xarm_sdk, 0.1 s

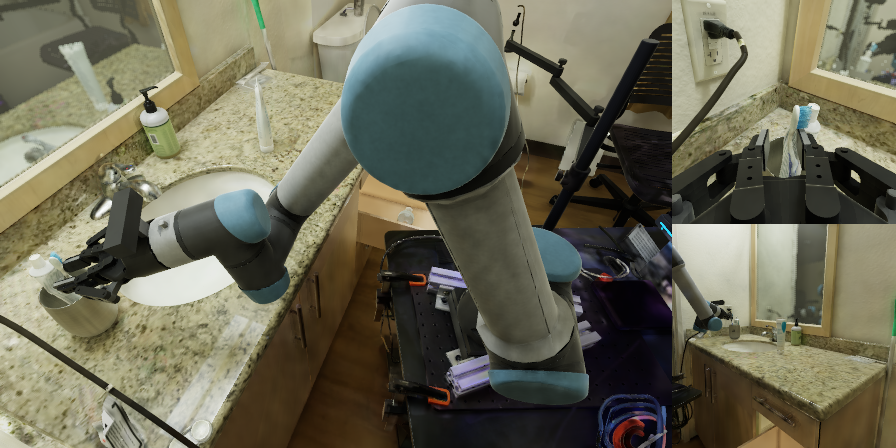R -32 707 163, -13 95 -30, 98 17 12, 26. Camera -353 322 618, 67 -1 -74, -1 -100 0
arm.set_servo_cartesian([-32.2, 707.0, 163.4, 157.3, -71.2, 121.5])
arm.set_gripper_position(263)

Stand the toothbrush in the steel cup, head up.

arm.set_servo_cartesian([-30.3, 692.4, 173.4, 157.2, -71.2, 121.6])
arm.set_gripper_position(264)
